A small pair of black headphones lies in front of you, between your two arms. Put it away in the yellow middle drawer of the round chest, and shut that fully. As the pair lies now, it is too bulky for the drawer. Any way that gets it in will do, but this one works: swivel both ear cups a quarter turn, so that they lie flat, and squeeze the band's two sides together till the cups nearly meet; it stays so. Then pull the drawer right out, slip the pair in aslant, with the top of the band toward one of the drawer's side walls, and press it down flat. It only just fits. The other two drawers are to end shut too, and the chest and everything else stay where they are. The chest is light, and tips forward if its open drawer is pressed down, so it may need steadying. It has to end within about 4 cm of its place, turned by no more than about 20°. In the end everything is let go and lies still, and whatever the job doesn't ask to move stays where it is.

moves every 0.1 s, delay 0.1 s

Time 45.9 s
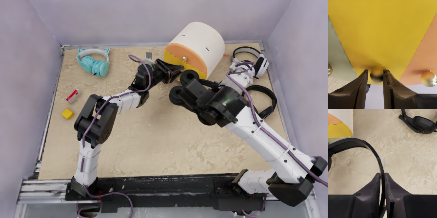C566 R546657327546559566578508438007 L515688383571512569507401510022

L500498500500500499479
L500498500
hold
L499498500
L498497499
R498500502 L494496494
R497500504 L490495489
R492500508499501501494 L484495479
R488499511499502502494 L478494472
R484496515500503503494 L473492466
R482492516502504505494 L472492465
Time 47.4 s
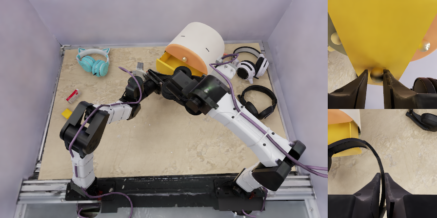C566 R538659335548561563576506436007 L505687367570512571507401510022

R476496522502504505494 L475491469
R475497523502503505494 L479490474
R477497522502503504494 L483490479
R480497518502502504494 L486491483
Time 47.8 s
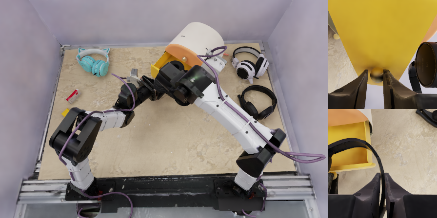C566 R531660341549562562575506434007 L500687361570513571507401511022

R484496515502502503494 L487491485
R487495512502502503494 L488491487
R489494510502502503494 L489491487
R491494508502502503494 L490491488
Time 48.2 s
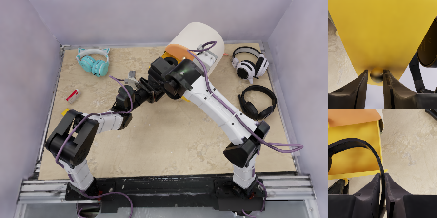C566 R525661346549562561575506434007 L498687358570513571507401511022

R493494506503502503494 L491491489
R494494505502502503494 L491491489
R494494505502502503494 L491490489
R493494506502502503494 L490490489
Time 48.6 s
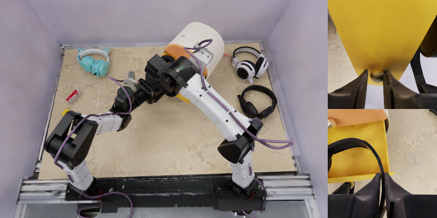C566 R523662348549562561574507434007 L497687357570513571507401511022

R495494504502501502494 L491491490
R497494502 L492491491
R499493500 L493491491
R500492500 L493491492
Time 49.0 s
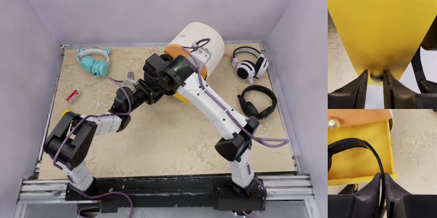C566 R522662349549562561574508434007 L497687357570513571507401511022

R500492500502502502494 L493491492
R500492500502502502494 L494491493
R500493500 L497491496
R501496499 L500492498
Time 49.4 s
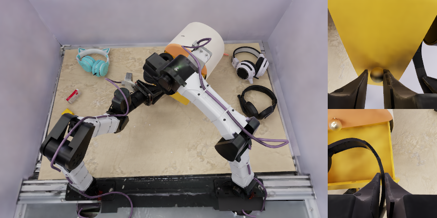C566 R521661350548562562574510433007 L495686355570514570507401512022

R502499498 L501492499
R502501498 L502493499
R502501498 L502493499
R502501498498500498494 L502493499
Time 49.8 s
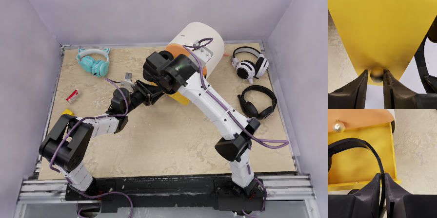C566 R521660350547562563573513433007 L494686355570514570508401512022

R502501497498500498494 L502493499
R503500497498500498494 L502493500
R503500497 L501494500
R503500497 L501494500
R503500497 L501494500
R503500497 L501494500
R503500497 L501494500
R503500497 L501494500
R503500497 L501494500
R503499497 L500494501
R503500497 L501495501
R503500497 L501495500
R503500497 L501495500
R503500497 L500495501
R505510500492500503494 L500495501
R508519503487500508494 L501495501
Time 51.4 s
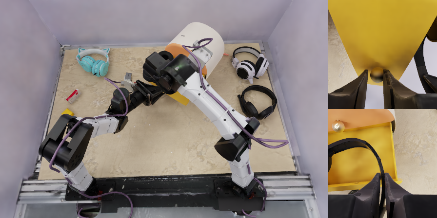C566 R521661350547562563573512433007 L495686355571514569508401512022

R509527506482500512494 L501495500
R510532510481501514494 L500495501
R506533514485499512494 L500496501
R501534518489498511494 L500496501
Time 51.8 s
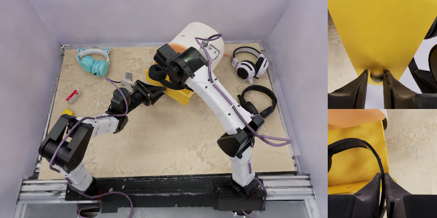C566 R528666351544575549570506429007 L495686355571514569507401512022

R497532523494497509494 L500496501
R494526531501497510494 L500496501
R494523534504497509494 L500496502
R495526536504498508494 L500496502
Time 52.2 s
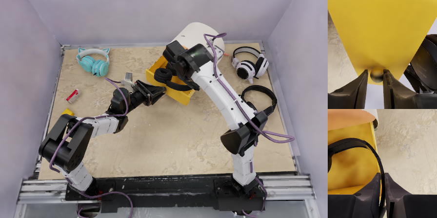C566 R532670352542579544571501429007 L495686355571514569507401512022

R494528537504499507494 L500496502
R493530536504499506494 L500497502
R492525531506498502494 L499497503
R491523528508498499494 L499497503502497500490
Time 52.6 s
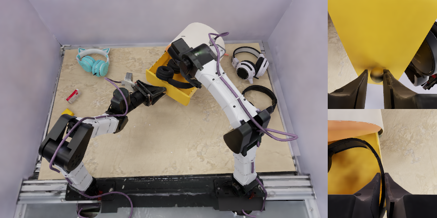C566 R533673356541579545571502430007 L495686354572513568507401512022

R490526528512498495494 L499497503502497500490
R488528527514497491494 L499497503502497500490
R486527525512497494494 L498497504501497499490
R484528524512497493494 L498497504
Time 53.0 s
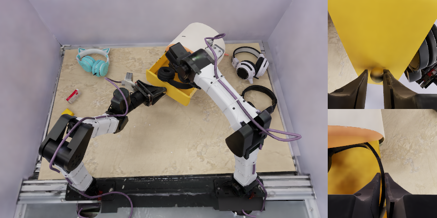C566 R534674357549570553573501432007 L495686354572513568508401511022

R483530524513497492494 L498497503
R483531523515496488494 L498497503
R484532524517496484494 L499496502
R485532524513497486494 L499495502
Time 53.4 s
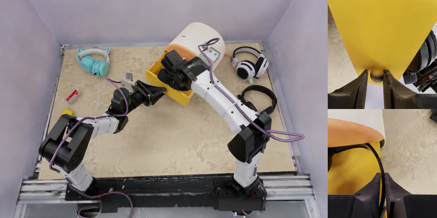C566 R534674357552561560574502433007 L495687354571514569508401512022

R485533523509497489493 L499494502
R485534522504497494493 L499494502
R485536520502498496493 L500494501503500499490
R485537518501498497493 L501494500503501499490
